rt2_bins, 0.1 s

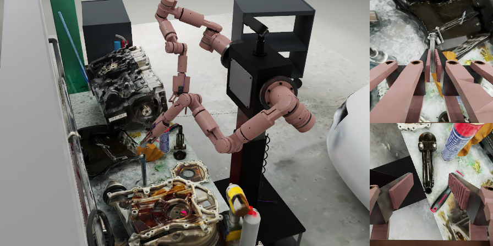R 303 -144 161, 20 37 -91, 93 -37 5, 56. L 546 30 141, 52 -30 -80, -29 -94 16, 7. Camera 860 1474 1263, -28 -78 -56, -94 34 0

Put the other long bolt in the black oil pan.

0 128 128 128 128 128 128 78 143 115 124 116 123 133 255
